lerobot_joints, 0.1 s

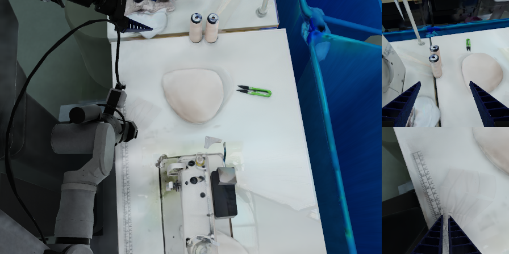R joints -34 -36 73 -117 -23 64 -74, 213 12 13, 18 44 -88, 94 -35 2, 10. L joints 36 44 -7 -141 -2 28 54, 319 263 175, 87 -16 -47, -18 -98 0, 88. Camera 370 -319 1057, 3 28 -96, 100 -9 0
{"right_j1.pos": -33.9, "right_j2.pos": -36.4, "right_j3.pos": 73.2, "right_j4.pos": -117.3, "right_j5.pos": -23.1, "right_j6.pos": 63.5, "right_j7.pos": -74.3, "right_grip.pos": 10, "left_j1.pos": 36.0, "left_j2.pos": 43.9, "left_j3.pos": -7.1, "left_j4.pos": -140.7, "left_j5.pos": -2.3, "left_j6.pos": 28.0, "left_j7.pos": 53.8, "left_grip.pos": 85}

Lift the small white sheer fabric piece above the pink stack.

{"right_j1.pos": -33.8, "right_j2.pos": -36.4, "right_j3.pos": 73.3, "right_j4.pos": -117.1, "right_j5.pos": -22.9, "right_j6.pos": 63.8, "right_j7.pos": -74.2, "right_grip.pos": 0, "left_j1.pos": 36.0, "left_j2.pos": 43.9, "left_j3.pos": -7.1, "left_j4.pos": -140.7, "left_j5.pos": -2.3, "left_j6.pos": 28.0, "left_j7.pos": 53.8, "left_grip.pos": 85}
